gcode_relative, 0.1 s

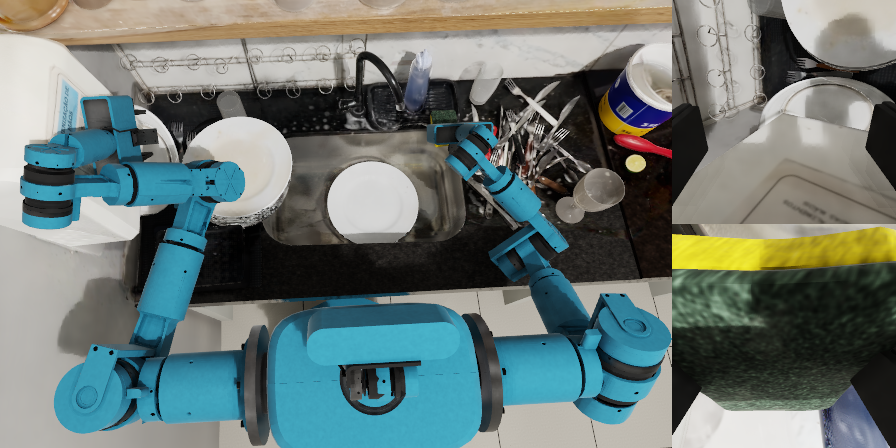R 617 -282 230, 53 1 -85, -2 100 0, 61. L 461 401 559, 56 0 -83, -83 -1 -56, 72. Camera 19 47 1321, 30 -1 -95, -5 -100 0

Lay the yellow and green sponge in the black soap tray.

T1 G91 G1 X10.5 Y-1.0 Z-0.8 A0.0 B0.0 C0.0 S58.3
